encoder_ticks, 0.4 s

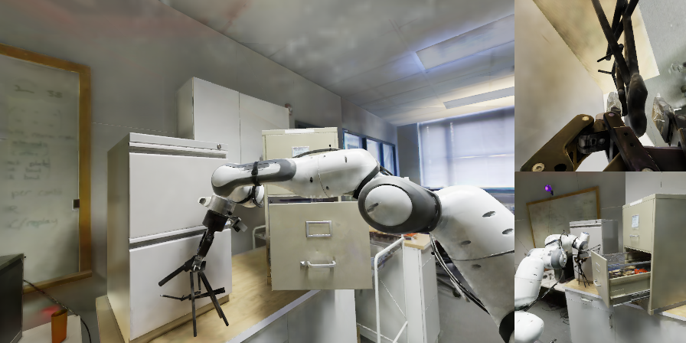R joints 11 29 7 -70 19 111 -56, 707 286 426, 11 43 -89, -92 38 7, 32. Camera 38 527 682, 80 -60 5, -59 -80 -4
2168,2376,2127,1250,2269,3312,1416,32

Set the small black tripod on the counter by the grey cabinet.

2177,2373,2116,1197,2244,3389,1407,0
